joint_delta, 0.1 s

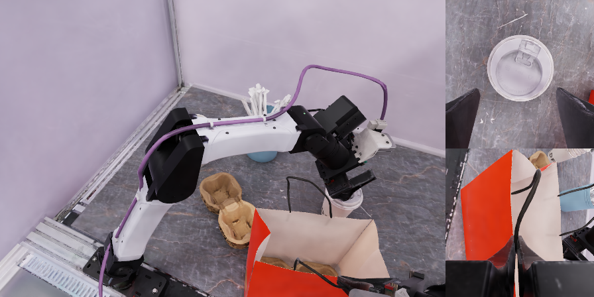R joints 72 40 64 -55 -5 -44, 70 -105 309, 18 85 -50, 80 17 57, 3. L joints -44 121 109 -35 12 13, 374 -94 162, 33 -61 -72, -88 -48 0, 85. Camera -119 -2 733, 61 27 -74, 41 -91 0

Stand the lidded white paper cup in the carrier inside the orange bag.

R494508499489498491497 L494528505519499496501
